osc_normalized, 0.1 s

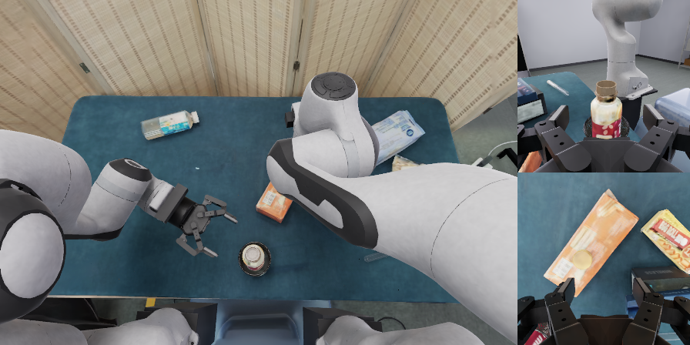R 425 -109 190, 0 2 -100, 20 -98 -2, 66. L 242 84 168, -44 -88 -17, -89 45 0, 85. Camera 124 -16 867, 39 3 -92, 4 -100 -2

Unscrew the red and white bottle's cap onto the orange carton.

[0.000, 0.000, 0.000, 0.000, 0.000, 0.000, -0.55, 0.000, 0.000, 0.000, 0.000, 0.000, 0.000, -1.00]
